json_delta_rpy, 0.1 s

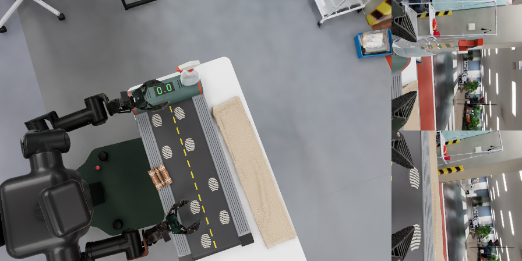R 469 -182 126, 97 22 -11, 21 -97 -11, 95. L 462 380 212, 100 4 -4, 4 -100 -3, 84. Camera 490 21 1477, 4 12 -99, 97 -25 1

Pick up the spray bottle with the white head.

{"left": {"position": {"x": 0.0, "y": 8.5, "z": 10.9}, "rotation": {"roll": 0.0, "pitch": 0.0, "yaw": 1.1}}}
